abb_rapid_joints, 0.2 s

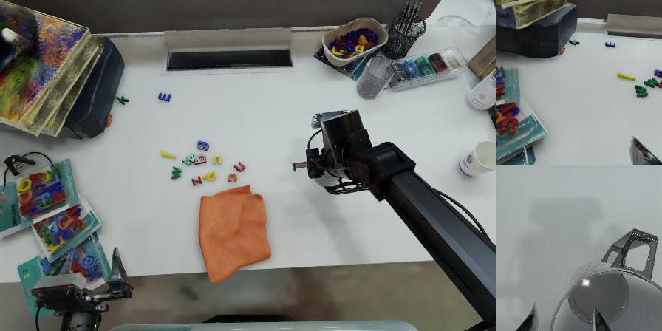R joints 20 103 83 -42 7 13, 424 -178 99, 45 3 -89, 7 -100 0, 35. L joints 3 3 1 -8 -1 -1, 241 306 117, 98 3 -20, 3 -100 3, 88. Camera 158 11 755, 37 -3 -93, -6 -100 0
T_ROB_R: MoveAbsJ [19.5,103.4,82.7,-41.9,6.8,12.9], vmax, fine, tool0;
T_ROB_R: g_MoveTo 35.5;
T_ROB_L: MoveAbsJ [3.0,3.4,1.0,-7.6,-0.9,-0.9], vmax, fine, tool0;
T_ROB_L: g_MoveTo 87.8;

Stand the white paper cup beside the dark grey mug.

T_ROB_R: MoveAbsJ [17.0,97.7,85.1,-49.2,6.9,12.7], vmax, fine, tool0;
T_ROB_R: g_MoveTo 35.9;
